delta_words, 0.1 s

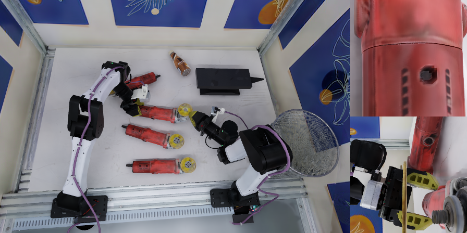R 141 820 366, -74 12 66, 11 99 -6, 1. L -80 893 414, 56 76 -31, -15 -28 -95, 50. Camera 925, 8 91 40, 100 -9 0

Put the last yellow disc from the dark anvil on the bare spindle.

R left 2 down 11 near 2 tipnear 2 ccw 1 tipright 1 close 1 L right 0 tipaway 0 close 41
